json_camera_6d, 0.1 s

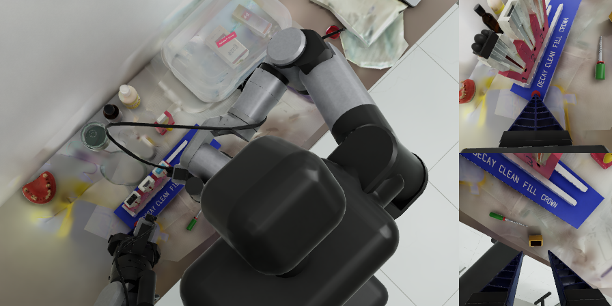R -14 82 1371, 0 20 98, 18 -96 20, 54. L -225 182 1402, -3 -52 85, 91 34 24, 0. Camera 1439, 0 -19 -98
{"right": {"position": [-0.014, 0.082, 1.371], "rotation": [-0.984, -0.174, 0.032, 0.177, -0.964, 0.198], "gripper": 0.054}, "left": {"position": [-0.225, 0.182, 1.402], "rotation": [0.416, -0.783, -0.463, 0.909, 0.338, 0.244], "gripper": 0.000}}

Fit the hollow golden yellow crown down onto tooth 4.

{"right": {"position": [-0.013, 0.080, 1.372], "rotation": [-0.984, -0.176, 0.034, 0.179, -0.965, 0.193], "gripper": 0.055}, "left": {"position": [-0.225, 0.182, 1.402], "rotation": [0.416, -0.782, -0.463, 0.909, 0.338, 0.245], "gripper": 0.000}}
